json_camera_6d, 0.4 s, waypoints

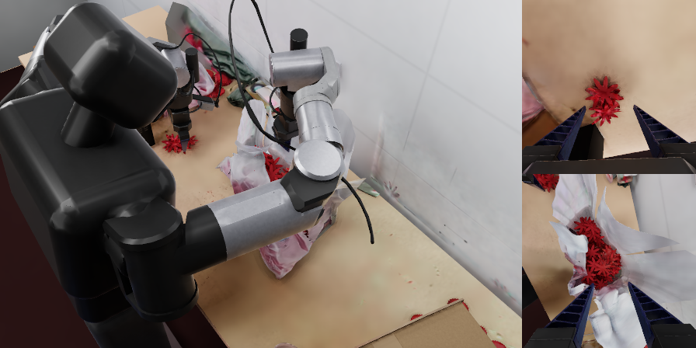R 94 -74 1219, 1 42 91, 92 -36 16, 64. L -247 -109 1555, 0 66 75, 33 71 -62, 92. Camera 1141, 0 -66 -75
{"right": {"position": [0.094, -0.074, 1.219], "rotation": [-0.395, -0.833, 0.388, 0.919, -0.362, 0.159], "gripper": 0.064}, "left": {"position": [-0.247, -0.109, 1.555], "rotation": [0.943, -0.254, 0.216, 0.333, 0.710, -0.620], "gripper": 0.092}}

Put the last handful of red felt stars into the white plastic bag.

{"right": {"position": [0.095, -0.074, 1.219], "rotation": [-0.395, -0.833, 0.388, 0.919, -0.362, 0.158], "gripper": 0.064}, "left": {"position": [-0.246, -0.092, 1.575], "rotation": [0.943, -0.253, 0.217, 0.334, 0.710, -0.620], "gripper": 0.092}}
